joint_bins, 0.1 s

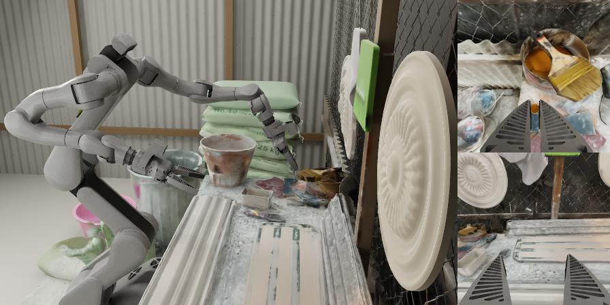R joints -128 3 8 -164 6 -17 5, 343 -258 217, 94 -1 -35, -1 -100 -1, 118. L joints -1 41 46 -77 -98 59 47, 697 262 88, 50 1 -86, 0 -100 -1, 15. Camera 608 -1699 865, -10 93 -34, 99 11 0

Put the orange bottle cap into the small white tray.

128 128 128 128 128 128 128 251 128 127 127 126 124 129 135 26
